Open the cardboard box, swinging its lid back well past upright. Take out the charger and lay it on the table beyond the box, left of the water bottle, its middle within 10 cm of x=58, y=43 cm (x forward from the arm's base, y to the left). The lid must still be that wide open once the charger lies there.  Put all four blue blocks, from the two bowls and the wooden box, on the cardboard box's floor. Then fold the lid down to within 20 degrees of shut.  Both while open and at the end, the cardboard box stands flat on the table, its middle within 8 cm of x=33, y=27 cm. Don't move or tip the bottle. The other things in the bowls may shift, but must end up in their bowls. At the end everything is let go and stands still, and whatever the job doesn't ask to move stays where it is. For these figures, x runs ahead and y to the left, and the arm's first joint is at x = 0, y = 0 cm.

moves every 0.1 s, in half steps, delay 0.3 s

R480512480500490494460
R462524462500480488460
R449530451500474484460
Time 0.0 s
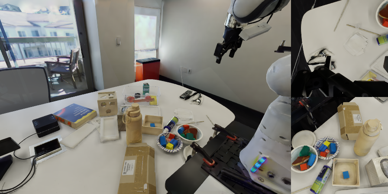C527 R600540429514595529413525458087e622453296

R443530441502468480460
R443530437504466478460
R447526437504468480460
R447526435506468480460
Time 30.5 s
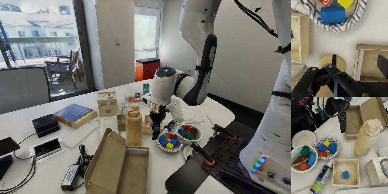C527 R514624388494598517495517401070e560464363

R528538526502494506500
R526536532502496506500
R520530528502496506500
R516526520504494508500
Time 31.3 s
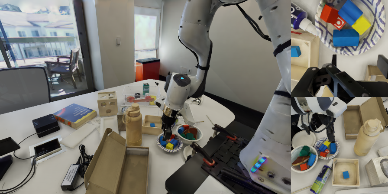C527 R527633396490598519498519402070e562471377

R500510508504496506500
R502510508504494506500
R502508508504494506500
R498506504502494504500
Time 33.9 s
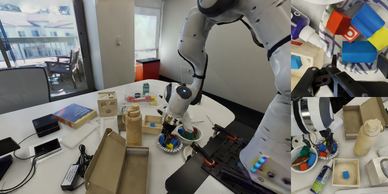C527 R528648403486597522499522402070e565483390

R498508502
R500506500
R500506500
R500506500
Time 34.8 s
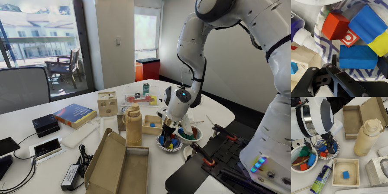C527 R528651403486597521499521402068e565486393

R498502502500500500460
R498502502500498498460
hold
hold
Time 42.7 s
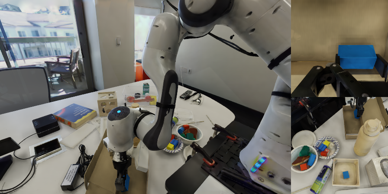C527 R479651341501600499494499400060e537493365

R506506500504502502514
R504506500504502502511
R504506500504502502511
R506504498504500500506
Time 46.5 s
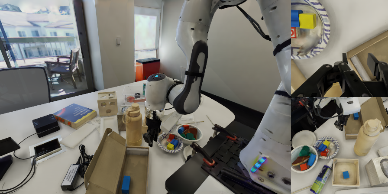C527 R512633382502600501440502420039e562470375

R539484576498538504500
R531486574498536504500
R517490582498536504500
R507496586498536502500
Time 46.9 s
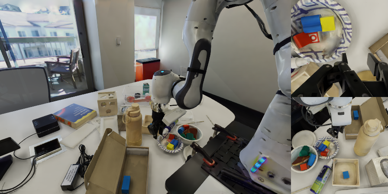C527 R519632394502600501426502432039e568469379

R501502582498534502500e514514524
R491510582498532500500
R485518582496532500500
R483520580496532500500
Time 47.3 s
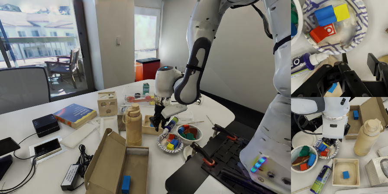C527 R522631407500600501415501448039e572470383

R479524584496532500500
R477524584496532500500
R477524578494532500500
R481520554494526500500
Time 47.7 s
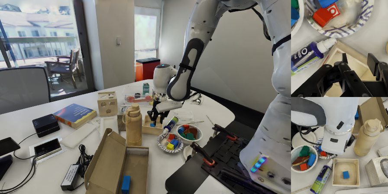C527 R520632420500600502407501463039e572473386

R482518544494522500500
R484516536494520500500
R486512534494520500500
R488510530494518500500
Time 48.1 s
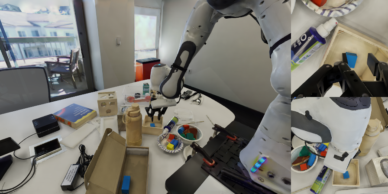C527 R518634431500600502403501475039e572478391

R490508524496516500500
R492508520496514500500
R494506516494512500500
R496506514494512500500
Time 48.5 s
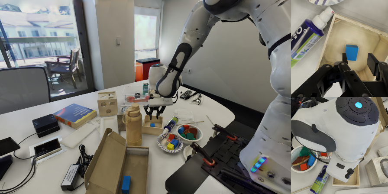C527 R516636437501600502402501482039e571481393

R496506514494512500500
R496506512494512502500
R498504506494508502500
R500504500494506500500
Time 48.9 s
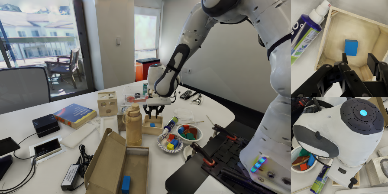C527 R515637440501600502401501486039e571483394

R500502496494506500500
R500500494494506500500
R500500494494506500500
R500500494494504500500
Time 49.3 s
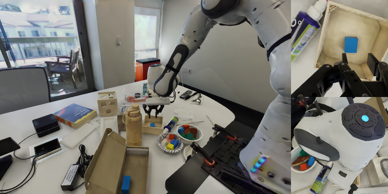C527 R514637442501600502401501489039e571484394

hold
hold
hold
hold
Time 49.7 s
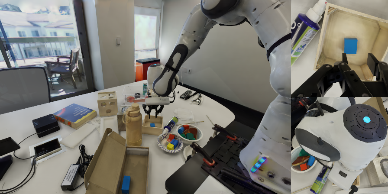C527 R514637441501600501400501491039e571484395

hold
hold
hold
hold
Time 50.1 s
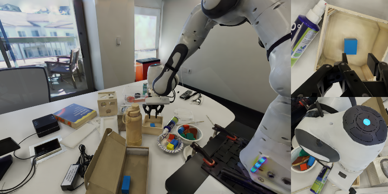C527 R514637441501600499400501491039e571484395

R500512506502504500500
R502526512502506500500
R498554514502506500500
R496580516502506500500
R494574514
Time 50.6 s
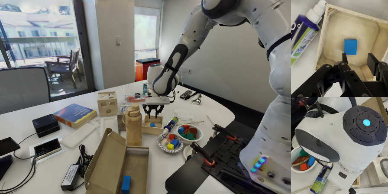C527 R514638441501600499400500491039e571485395

R492572512
R492566510506502502500
R494554508506502502500
R496544506508502502500
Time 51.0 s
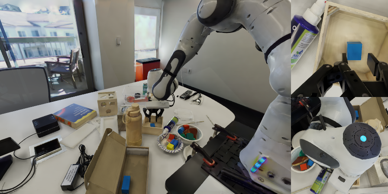C527 R515646442502600497400501492039e570491398

R496532506508502504500
R496524508508502504500
R498514508508502502500
R498508508508502502500
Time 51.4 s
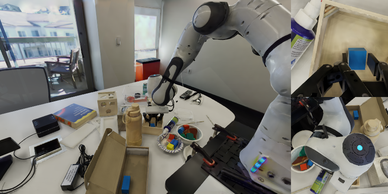C527 R515654441502600496400501492039e568497400

R498502508508502502500
R496502508508502502500
R496500508508502502500
R496500508508502502500
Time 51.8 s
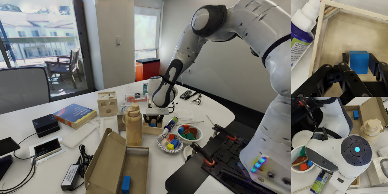C527 R515656441501600496400501492039e567499400

R496500508508502502460
R498502506506502500460
R500502502504500500464
R502502500502500500471
R502502498502500500471
R504502498500500500471
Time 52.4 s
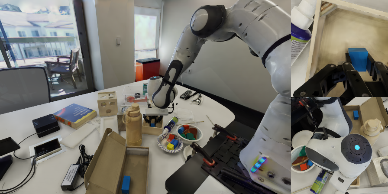C527 R515656442501600499400501493029e566499400

R504502498
R504502498
R504502498
R504502498
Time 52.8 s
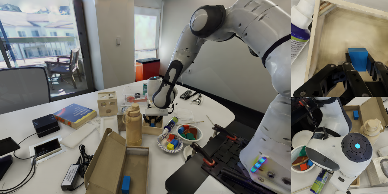C527 R515656442501600500400501493029e566499399

R506486494
R510472490
R514436484
R518402480
R514368486
R510348488
R512376488
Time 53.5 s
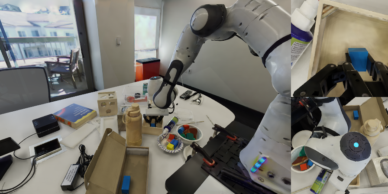C527 R515655441501600500400501493029e566497399

R516414484
R516450480496500496490
R512474480494500496490
R508482484494500496490
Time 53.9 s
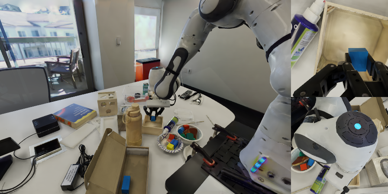C527 R515639442499600502400499494029e570486396

R504482490
R502482498
R500486500
R500492500
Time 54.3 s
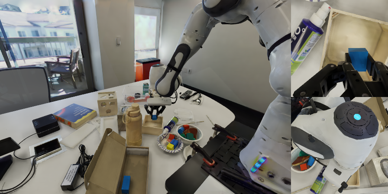C527 R517637440500600501400500494029e572482394

hold
hold
R500504500
R500504502
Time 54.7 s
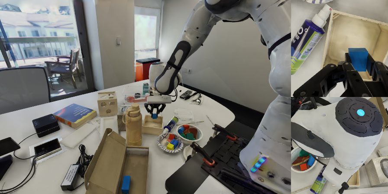C527 R517634440501600500400501494029e573481393

R498504502
R498504504
R498504502
R498504502
R498504502
R498504502
R504500474500486500490
R511496444500472500490
R511494442500472500490
R513486428502466500490
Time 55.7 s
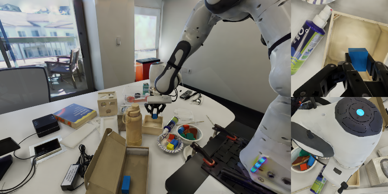C527 R517634439501600499400501493029e573480393

R517476422502460502490
R515474436504466502490
R517472428504462502490
R519470422504458502490
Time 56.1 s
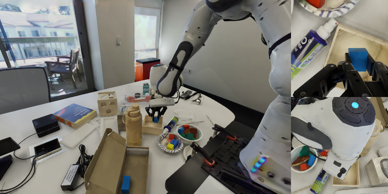C527 R519636431502600497402501479029e573479392

R515474434504466502490
R511474426504464502490
R509474420504460502490
R507476432504466502490
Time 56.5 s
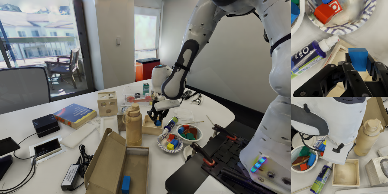C527 R521634420503600497408502462029e574475389

R503476424502464502490
R499476420502460502490
R495478430504464504490
R489478424504464504490
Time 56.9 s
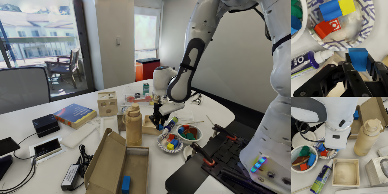C527 R523633409504600497415502447029e573472386

R483480418504462504490
R483480424502466504490
R477482420502466504490
R469484418502464504490
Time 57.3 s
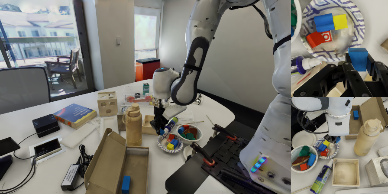C527 R522632398505600497426502433029e571469382

R467486422502466504490
R461488420502466504490
R457488420502466504490
R459490426502470504490
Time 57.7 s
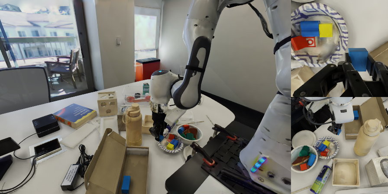C527 R519631386506600497438501422029e568468378

R457492424502470502490e466496460
R455496422502468502490e464500462
R457498428502470500490
R453500426502470500490
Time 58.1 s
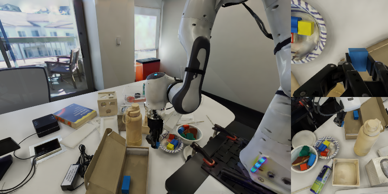C527 R513631374506600497451500413029e563468374

R449502427502470500490
R451506430502472500490
R447510427502470500490
R445512425502468500490
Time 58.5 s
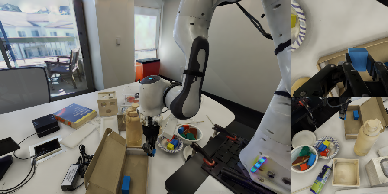C527 R508630362506600497464500407029e559468369

R447512431502470500490
R447528433502472500490
R445542437502472500490
R451548444502476500490
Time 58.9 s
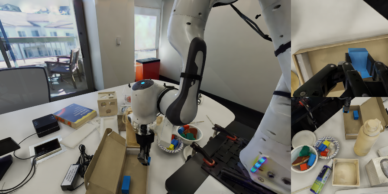C527 R501630350507600498477500403029e554469365

R458570462500482500490
R466584482502488500490
R472590498502494500490
R476576504
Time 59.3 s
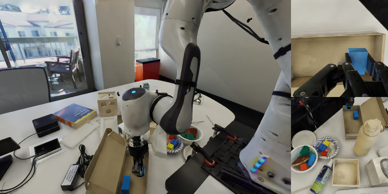C527 R496634340507600499489500401029e548474363

R478568500
R478558498
R480550496502500506490
R482544494500500506490
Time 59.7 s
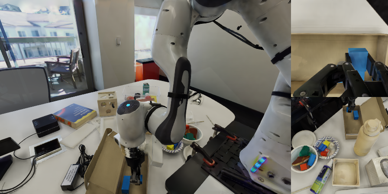C527 R494644339510600499493500400029e542482363

R482538494500500508490
R486532494500500508490
R490530494500502508490
R496526494500502506490
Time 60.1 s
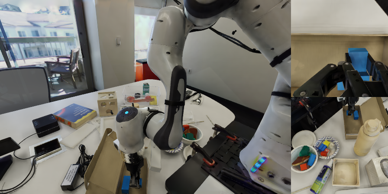C527 R494650339510599500494500400029e539487363

R498526492500502506490
R494520494500500506490
R490516494500500506490
R488512494500500506490
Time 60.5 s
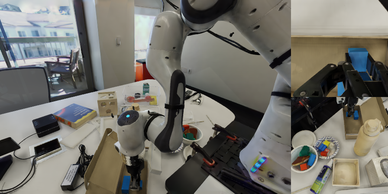C527 R494653340510600499493500400029e537490363

R486510494500500506490
R488510494500500506490
R488508494500500506490
R490508494
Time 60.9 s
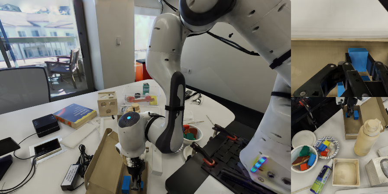C527 R495654339510599499493500400029e537491363

R494506496
R496504498
hold
hold
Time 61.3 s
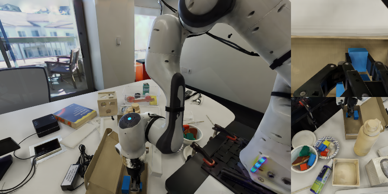C527 R494655339508600500494500400029e536491362

hold
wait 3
R502498500500500500514
R502498500500500500514
R502498500500500500514
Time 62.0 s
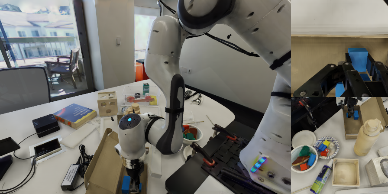C527 R493656339507600500493500400029e536492362

R502498500500500500508
hold
hold
hold
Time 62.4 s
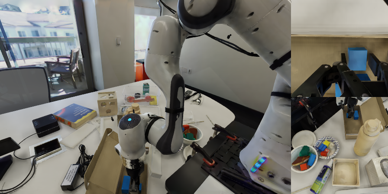C527 R493656339507600500493500400043e536492362

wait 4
R510472500
R518446500
R522404502
R524370504
R544364534500486500500
R567374563502472498500
R583410585504464496500
